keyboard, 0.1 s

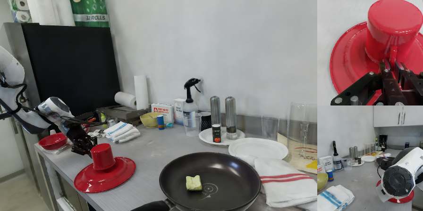R -329 372 761, 65 61 -45, -58 1 -81, 10. Camera 441, -3 23 97, 99 12 0

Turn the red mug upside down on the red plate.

> f3 x9
